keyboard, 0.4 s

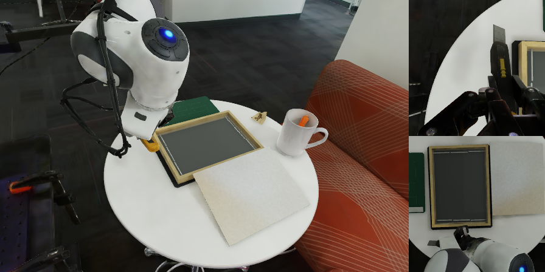R -119 451 494, -24 89 40, 86 0 51, 25. Camera 551, 6 67 74, 100 -9 0

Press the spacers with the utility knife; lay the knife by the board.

> d43 r7 w9 k11 e5 l5 x25
